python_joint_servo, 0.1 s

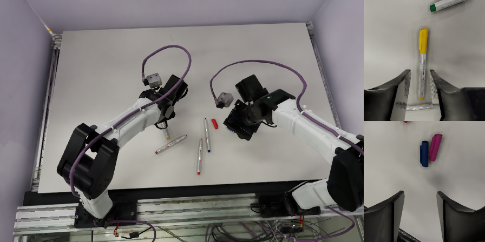R joints 25 92 60 -47 -7 -30, 258 -177 68, 13 20 -97, 83 -56 -1, 48. L joints -36 107 72 -39 -25 -52, 333 118 53, 45 18 -87, 34 -94 -2, 32. Camera -9 60 884, 36 -2 -93, -5 -100 1
right.servo_j([0.442, 1.603, 1.050, -0.813, -0.130, -0.516])
right.gripper.move(0.048)
left.servo_j([-0.626, 1.869, 1.263, -0.677, -0.435, -0.902])
left.gripper.move(0.032)

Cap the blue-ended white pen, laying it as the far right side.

right.servo_j([0.440, 1.627, 1.001, -0.731, -0.125, -0.515])
left.servo_j([-0.630, 1.831, 1.295, -0.737, -0.434, -0.907])
left.gripper.move(0.048)
